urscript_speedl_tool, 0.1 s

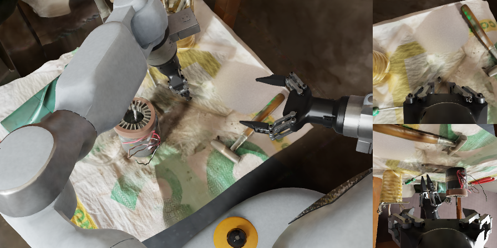R 122 792 464, -88 31 35, -37 0 -93, 101. L -4 910 560, 26 96 10, 34 0 -94, 27. Camera 962, 0 89 46, 100 0 0

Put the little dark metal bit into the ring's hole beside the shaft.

speedl(in_tool([0.000, 0.000, 0.000, 0.00, 0.00, 0.00]), a=5) # right
rq_move(0) # right
speedl(in_tool([-0.002, 0.008, 0.061, -0.06, 0.12, -0.02]), a=5) # left
rq_move(190) # left
